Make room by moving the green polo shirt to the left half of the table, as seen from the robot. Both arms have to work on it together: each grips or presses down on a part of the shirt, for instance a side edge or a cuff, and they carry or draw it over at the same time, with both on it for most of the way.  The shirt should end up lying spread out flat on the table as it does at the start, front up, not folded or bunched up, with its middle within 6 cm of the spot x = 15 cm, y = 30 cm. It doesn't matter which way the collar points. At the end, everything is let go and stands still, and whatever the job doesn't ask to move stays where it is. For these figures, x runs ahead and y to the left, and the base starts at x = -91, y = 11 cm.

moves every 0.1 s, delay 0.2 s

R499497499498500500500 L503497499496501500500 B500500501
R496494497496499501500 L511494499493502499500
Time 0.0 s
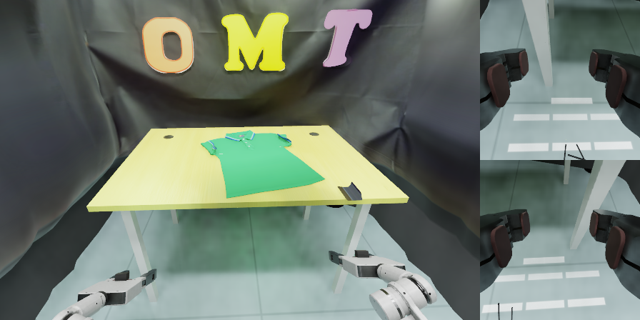C528 R613708417504566575600500495101e617652255 L392724405499566575600500501102e387655241 E500528

R495487495494498501495e527489520 L517485500490502499494
R495480494493497501495e534485527 L523479499487503499494
R496474490491497502496 L532467500485504499496
R494468488491499503493 L536462498484504498494
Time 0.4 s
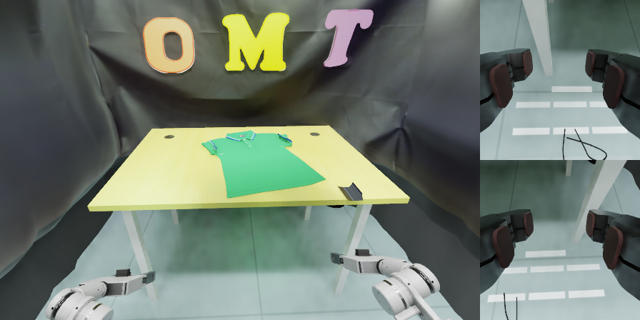C528 R612706413501573568600501497098e623648261 L396720401501578563600499500098e386653254 E500528

R492462487492501505495e521479533 L542455497485502497494
R491459485492502506494e524476534 L546450497485499497494
R492456486493503506492 L550451494486497496493
R491457485494506508494 L550451494489495496494
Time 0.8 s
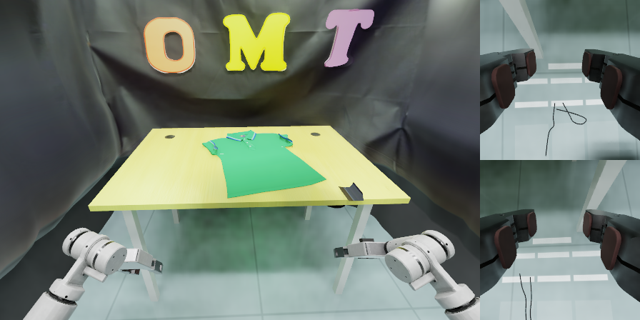C528 R610692406497582557600507495081e630642273 L411703398504591541600496499081e393643281 E500528

R488456487496508510496 L549450495492493495495
R489457488496510510493e494486525 L550451495493492495494
R489456491497511511492e491486526 L551452494494491495494e526465530
R489455494498511511493 L550451496497490495492e520466526
